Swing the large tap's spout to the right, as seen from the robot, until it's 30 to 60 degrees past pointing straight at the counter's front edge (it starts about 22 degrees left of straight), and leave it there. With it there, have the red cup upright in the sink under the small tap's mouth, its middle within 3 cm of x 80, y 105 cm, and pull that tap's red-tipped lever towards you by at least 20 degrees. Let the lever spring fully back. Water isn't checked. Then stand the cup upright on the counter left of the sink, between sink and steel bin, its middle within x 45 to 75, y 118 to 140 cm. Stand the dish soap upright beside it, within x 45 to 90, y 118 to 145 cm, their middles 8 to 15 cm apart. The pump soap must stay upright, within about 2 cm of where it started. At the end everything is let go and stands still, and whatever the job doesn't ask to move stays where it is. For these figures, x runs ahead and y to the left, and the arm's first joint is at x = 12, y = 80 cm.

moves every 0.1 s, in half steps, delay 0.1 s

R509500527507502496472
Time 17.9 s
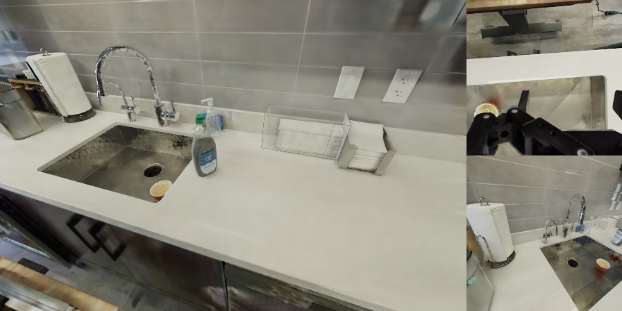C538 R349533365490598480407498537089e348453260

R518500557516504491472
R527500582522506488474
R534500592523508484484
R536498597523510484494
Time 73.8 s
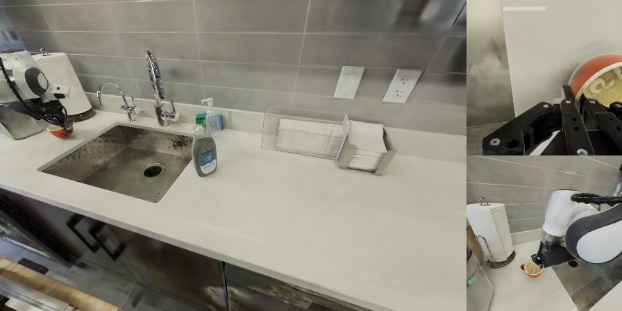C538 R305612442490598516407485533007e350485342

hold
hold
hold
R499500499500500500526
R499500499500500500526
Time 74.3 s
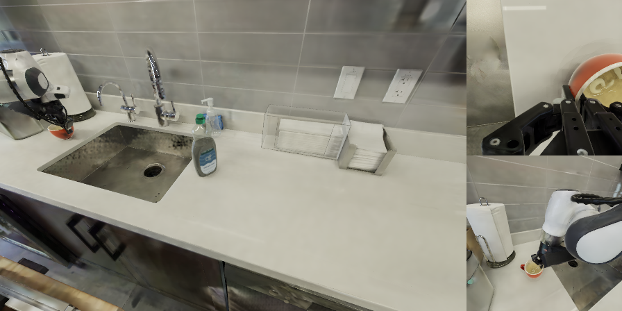C538 R305613443490598516407485533008e350485342

R499500499500500500525
R502504496499500499515
R502506493499500499506
R502506493
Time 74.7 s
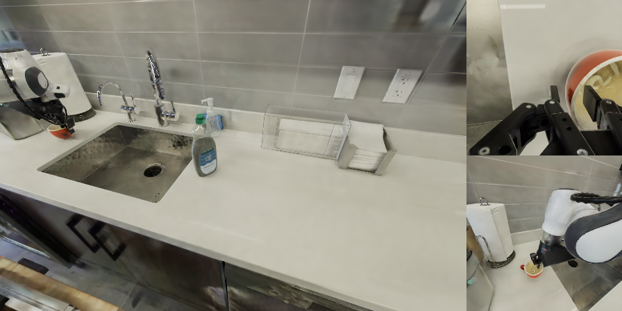C538 R305612443490598517407485533033e350485342

R502506493
R504504493
R503504494
R503502494
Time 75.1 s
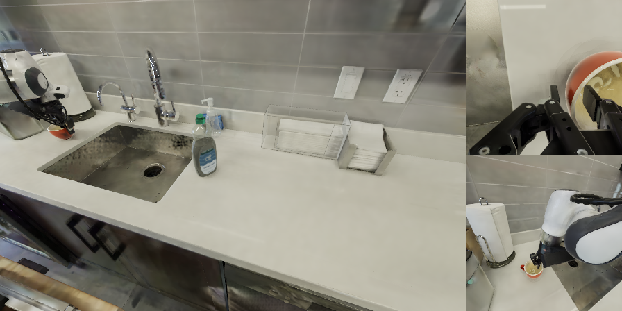C538 R305613443490598517407485533033e350485342

R502500496
hold
R506462492
R513426485
R528406477
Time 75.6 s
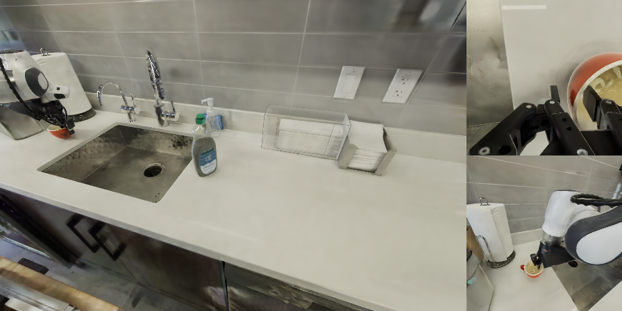C538 R305611443491598517407486533033e351483341

R541396465499502499500
R560412452497506500538
R574432444497506500538
R581452440496508498535
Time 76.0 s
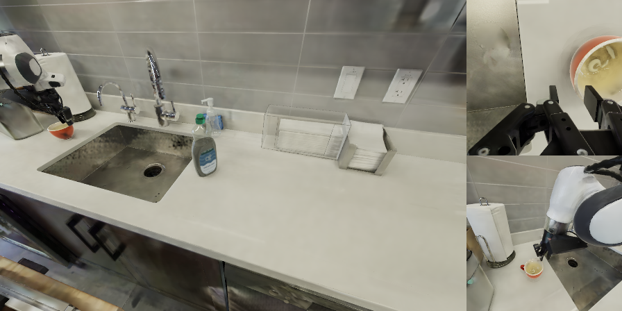C538 R312599441493598519408487536045e353476334

R585460439497506500526
R585462442497506500516
R582460445500506500507
R581458449500506500500
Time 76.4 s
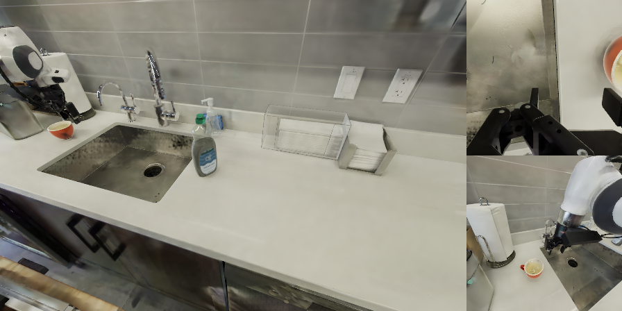C538 R327594434497598517410490542070e356469326

R579458450503506500500
R579458450503504500500
R581460452503504500500
R582460453503504500500
